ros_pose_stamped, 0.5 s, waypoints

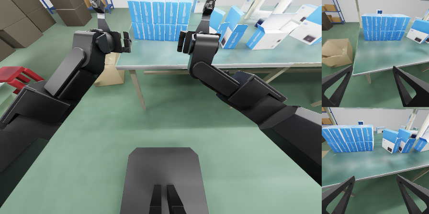R 656 -126 183, 93 -16 -34, -17 -99 0, 99. L 680 210 177, 92 -16 -35, -17 -98 0, 99. Base. Camera 217 27 382, 50 -1 -87, 0 -100 0
right_pose: {position: {x: 0.6563, y: -0.1256, z: 0.1826}, orientation: {x: 0.815, y: -0.069, z: 0.573, w: 0.049}}
right_gripper: {position: 0.0992}
left_pose: {position: {x: 0.6800, y: 0.2099, z: 0.1772}, orientation: {x: 0.819, y: -0.072, z: 0.567, w: 0.048}}
left_gripper: {position: 0.0988}
base: {forward: 0.0000, left: 0.0000, turn_left: 0.000}

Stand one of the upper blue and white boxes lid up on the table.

right_pose: {position: {x: 0.6562, y: -0.1256, z: 0.1826}, orientation: {x: 0.815, y: -0.069, z: 0.574, w: 0.049}}
left_pose: {position: {x: 0.6800, y: 0.2098, z: 0.1773}, orientation: {x: 0.819, y: -0.072, z: 0.567, w: 0.048}}
base: {forward: 0.0239, left: 0.0022, turn_left: 0.000}
